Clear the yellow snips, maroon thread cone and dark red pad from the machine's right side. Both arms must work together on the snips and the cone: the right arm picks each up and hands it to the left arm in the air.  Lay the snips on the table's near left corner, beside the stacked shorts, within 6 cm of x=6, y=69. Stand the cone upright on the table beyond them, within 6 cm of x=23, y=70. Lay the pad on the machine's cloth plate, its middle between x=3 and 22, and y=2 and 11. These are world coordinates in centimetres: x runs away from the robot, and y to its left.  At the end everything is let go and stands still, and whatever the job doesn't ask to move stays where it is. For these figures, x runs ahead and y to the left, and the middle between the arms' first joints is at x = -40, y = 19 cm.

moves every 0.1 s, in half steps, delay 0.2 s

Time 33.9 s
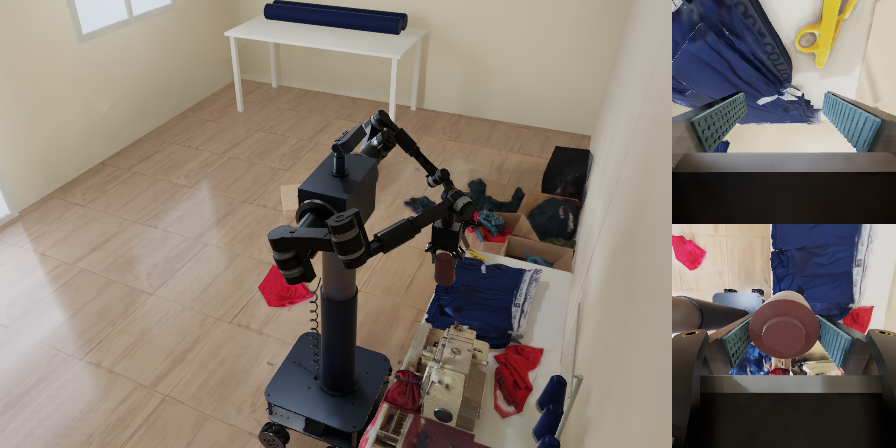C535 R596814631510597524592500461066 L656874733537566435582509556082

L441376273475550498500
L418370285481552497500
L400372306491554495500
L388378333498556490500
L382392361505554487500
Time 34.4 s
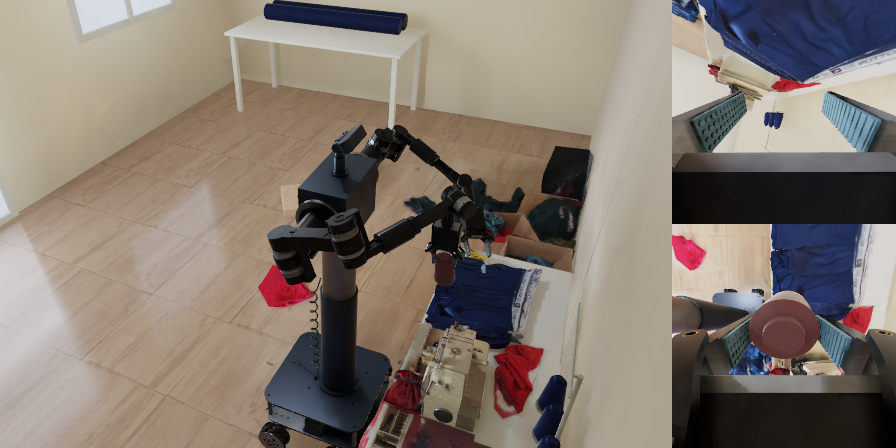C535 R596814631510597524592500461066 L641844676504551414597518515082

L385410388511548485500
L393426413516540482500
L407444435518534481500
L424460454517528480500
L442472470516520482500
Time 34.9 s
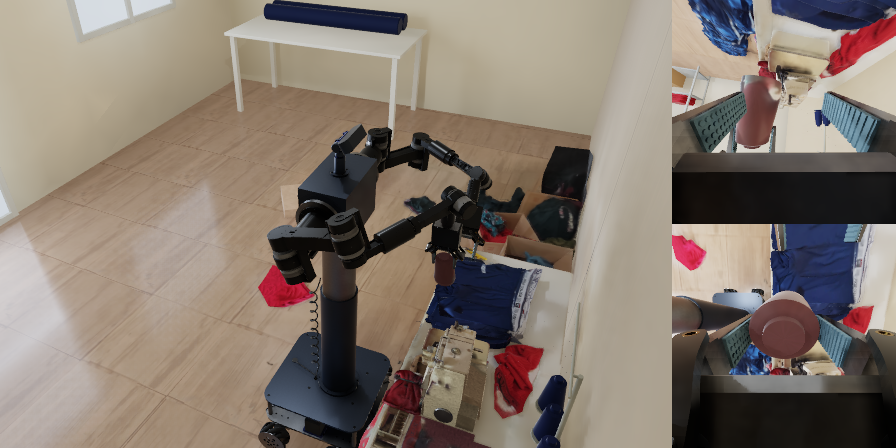C535 R596814631510597524592500461066 L612819645474559424596508474082

L460480482512514486500
L478490490508508492500
L492496497
hold
hold
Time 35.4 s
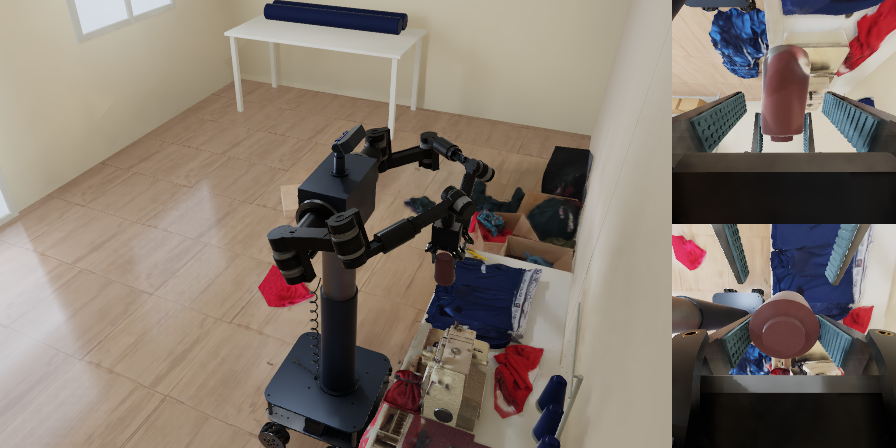C535 R596814631510597524592500461066 L600814640472570435592501461082

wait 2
L499508492
L495518483
L495512489
L493512490
L494516485
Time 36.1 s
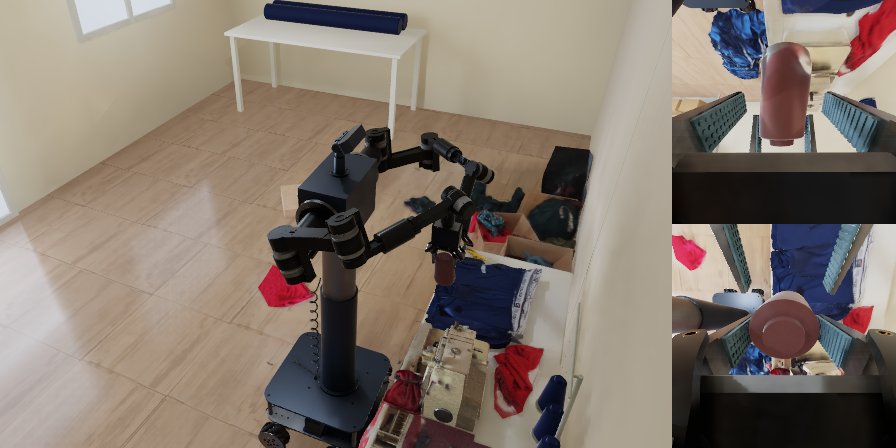C535 R596814631510597524592500461066 L599815638472570435592500460082

L495512489
L495510489
L496514486
L495514487
L495512489
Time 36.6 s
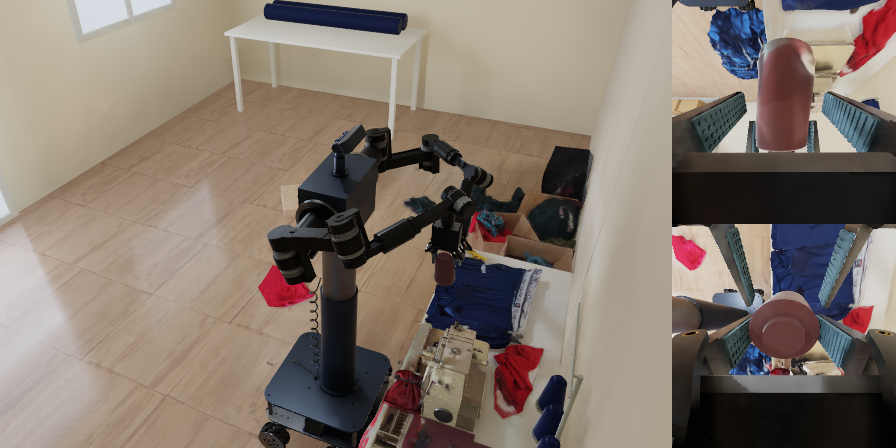C535 R596814631510597524592500461066 L598819635472570435592500461082

L495510489
L496510491
L499510492
L499508492
L497508493
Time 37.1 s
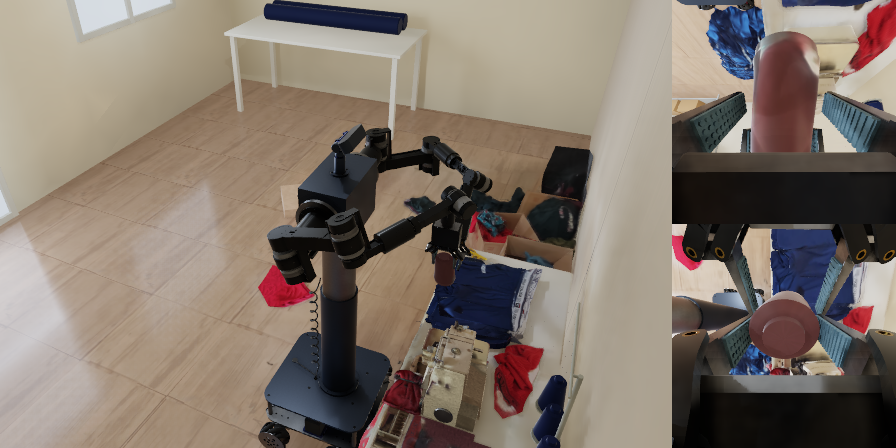C535 R596814631510597524592500461066 L597822632472570435592500461082

L497508493
L497506493
L498506494
L498504494
L498504496
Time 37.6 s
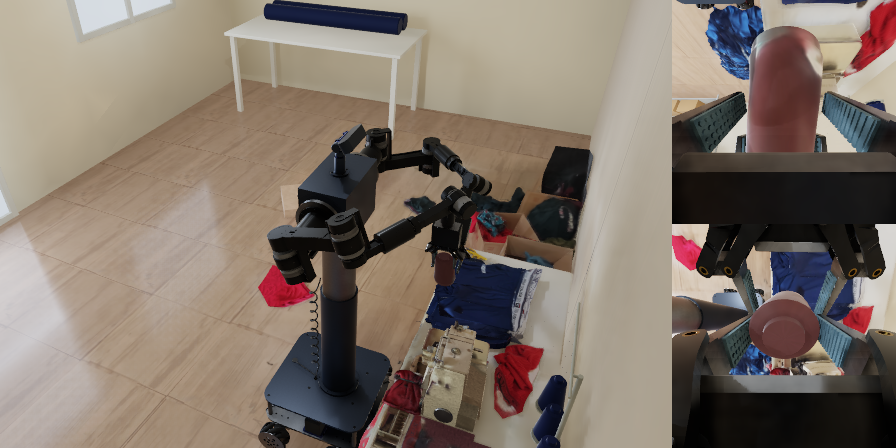C535 R596814631510597524592500461066 L597824630472570435592500461082

L498504496
L500504496
L498504496
L498504496
L498502496
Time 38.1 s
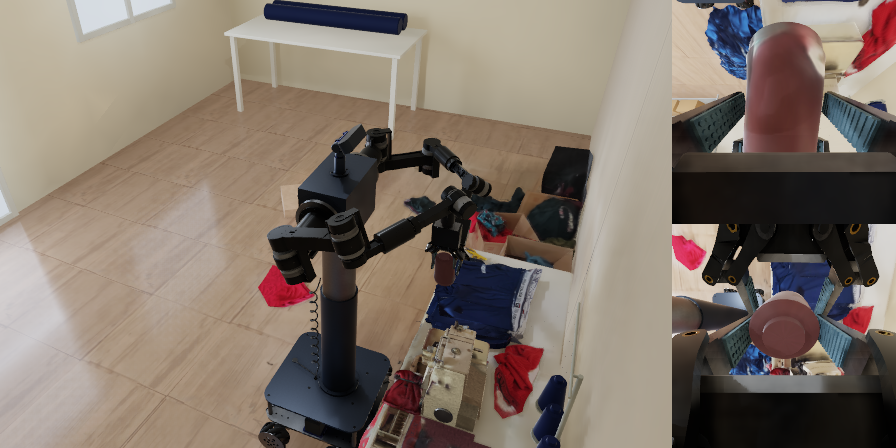C535 R596814631510597524592500461066 L596825629472570435592500461082

L498502496
L499504498
L499504498
L500502496
L500502496
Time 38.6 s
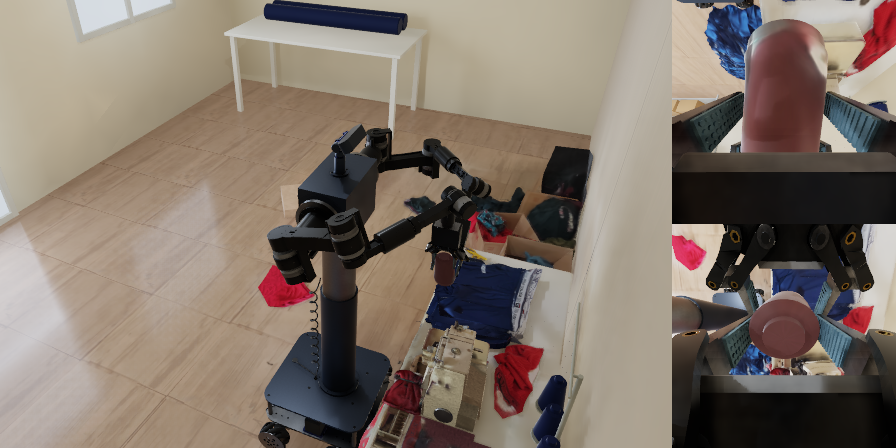C535 R596814631510597524592500461066 L596825629472570435592500461082

L498504496
L498504496
L499502498500500500493
L500500500500500500493
L500500500500500500486
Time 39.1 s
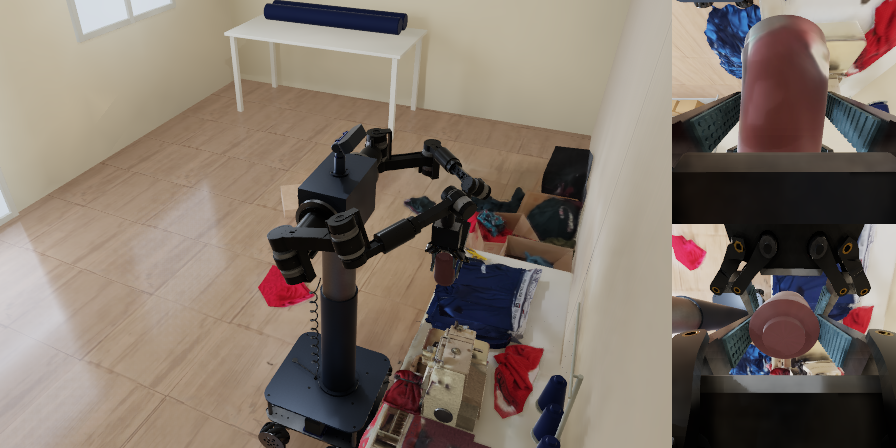C535 R596814631510597524592500461066 L596826628472570435592500461082

L500500500500500500486
L500500500500500500486
L500500500500500500486
L500500500500500500493
L500500500500500500493
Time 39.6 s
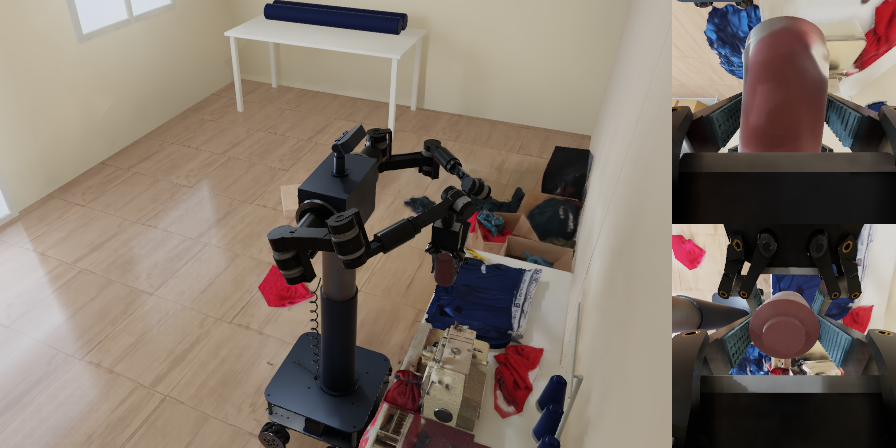C535 R597814630510597523592500461066 L596826628472570435592500461072

L500500500500500500493
hold
hold
hold
R500500500500500500519
R500500500500500500519
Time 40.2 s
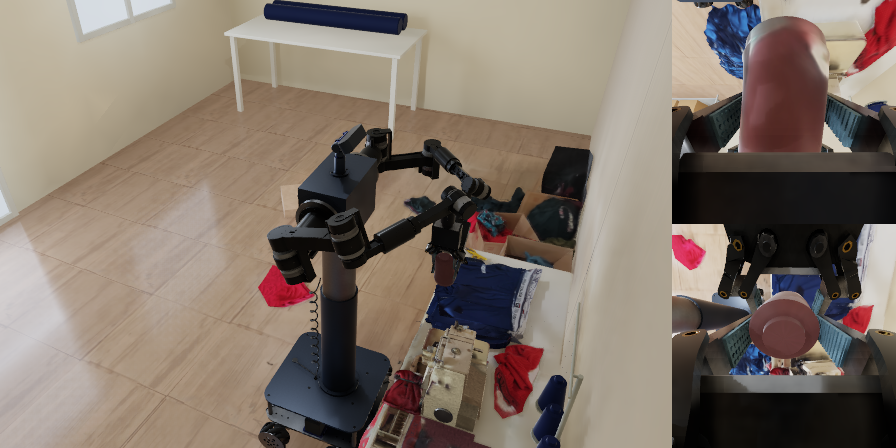C535 R597814630510597523592500461066 L596826628472570435592500461072

R498488496500500500517
R497478493500500500507
R498484496
R498484496
R497476493
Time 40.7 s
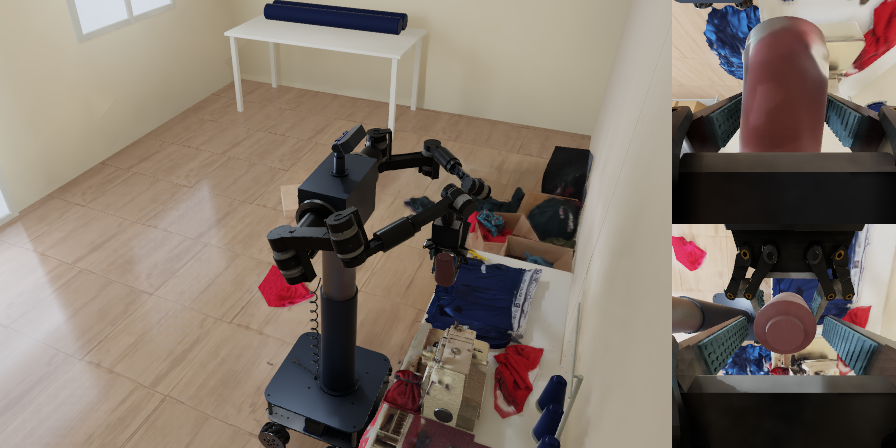C535 R597811630510597524592500461082 L596826628472571435592500461072

R498482494
R498484494
R498478494
R498484496
R499494498
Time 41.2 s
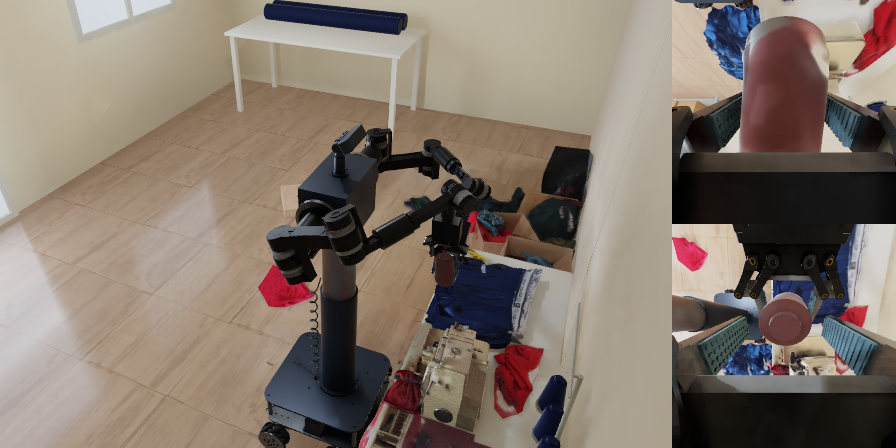C535 R596806629510597524592500461082 L596826628472571435592500461072

hold
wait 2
L506500499498498501490
L525500502492496508490
L553500506487490514490
L586504513480480519490
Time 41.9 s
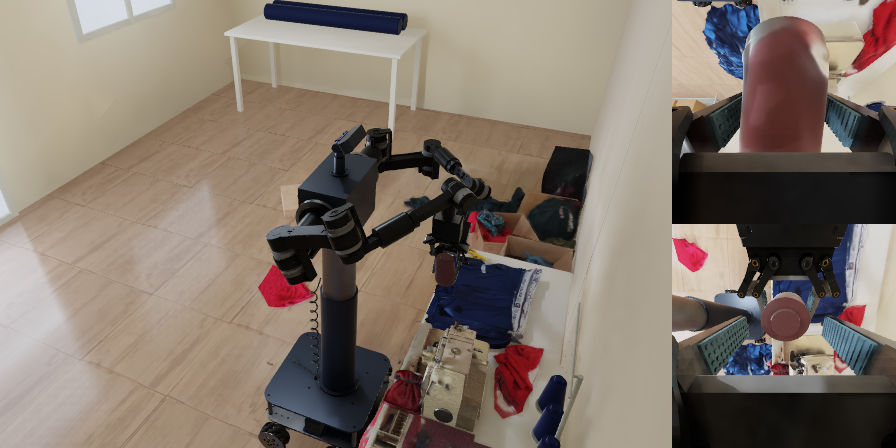C535 R596805628510597524592500461082 L597826628472569434592501461072

L618512528474474520490
L656528551474464520490
L689546583477456516490
L709570620479448511490
L718592661485442506490
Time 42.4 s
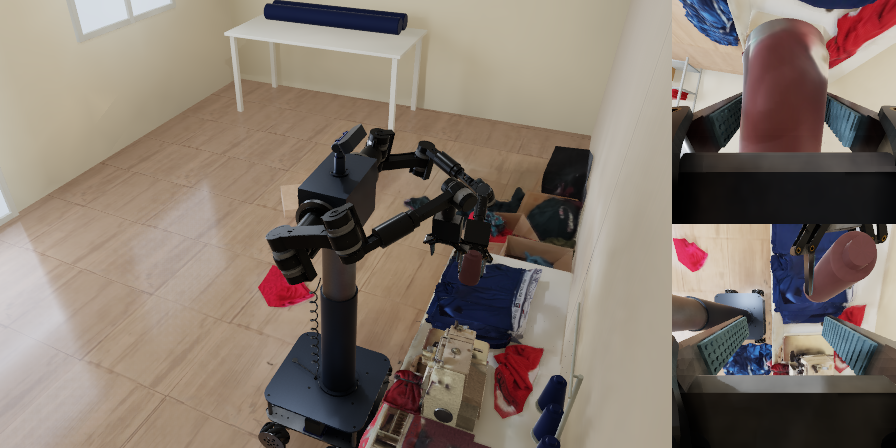C535 R596805628510597524592500461082 L632831638482547414598509485072

L715610700494438502490
L696618732504440498490
L665618750509444496490
L629606747515450494490
L592588722516458496490
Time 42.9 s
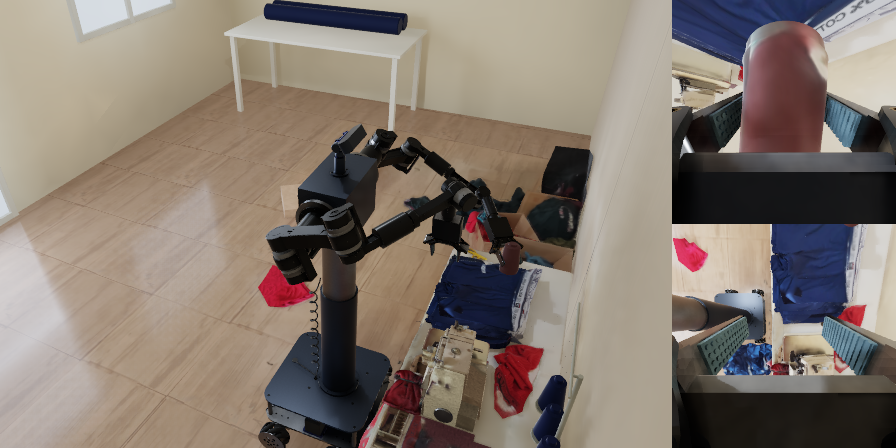C535 R596805628510597524592500461082 L681856684525543413595508532072

L559564675514470496490
L531536604508482499490
L510514539504492500490
L501502506
hold
